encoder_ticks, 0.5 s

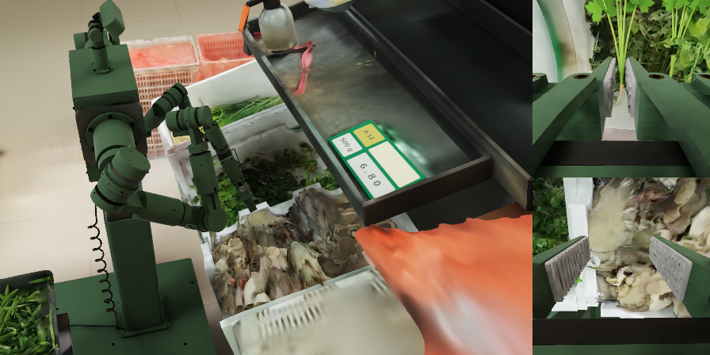R joints 144 -103 50 120 26 -151 -118, 364 -263 141, 35 0 -94, 2 -100 0, 58. L joints -91 -113 160 -115 28 133 -52, 309 166 -13, 22 7 -97, 2 -100 -7, 10. Camera 3 -1772 1399, 21 77 -60, 96 -26 0
3682,874,2618,3413,2339,330,700,58,1013,767,3868,739,2370,3565,1456,10

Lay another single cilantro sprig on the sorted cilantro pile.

3682,874,2618,3413,2339,330,700,60,1000,754,3860,748,2375,3562,1466,9
